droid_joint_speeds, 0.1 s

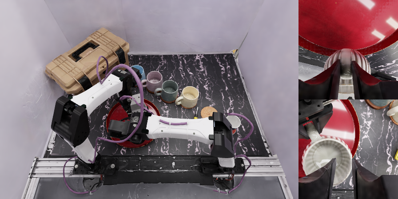R joints 81 114 103 -74 50 65, 171 54 172, 77 -7 -63, 11 -96 24, 27. L joints -31 99 79 -72 5 -67, 223 114 120, -7 -5 -100, 59 -81 0, 16. Camera -126 22 852, 51 2 -86, 0 -100 -3

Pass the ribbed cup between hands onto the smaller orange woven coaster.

[0.00, 0.01, 0.02, -0.02, 0.01, 0.00, 0.71, 0.00, 0.00, 0.00, 0.00, 0.00, 0.00, 1.00]
